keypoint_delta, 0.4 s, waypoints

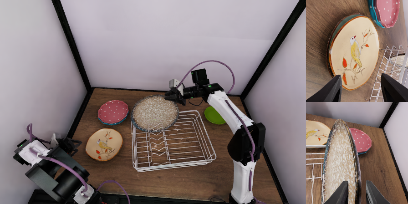R 85 590 574, -87 44 20, 10 -25 96, 19. L -350 730 361, 43 65 63, 49 -75 44, 44. Camera 859, 2 74 67, 100 -2 0

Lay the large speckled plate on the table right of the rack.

R499511503504498520501507484 L500500500502497502498503498
